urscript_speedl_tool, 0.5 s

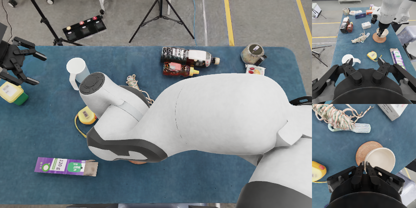R -103 761 181, 15 98 -14, 76 -20 -61, 6. L -379 596 352, 64 77 -5, -6 -1 -100, 84. Camera 844, 1 93 36, 100 -1 0

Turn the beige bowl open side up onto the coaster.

speedl(in_tool([0.000, -0.006, 0.026, -0.02, 0.00, 0.01]), a=5) # right
rq_move(254) # right
speedl(in_tool([0.000, 0.000, 0.000, 0.00, 0.00, 0.00]), a=5) # left
rq_move(0) # left
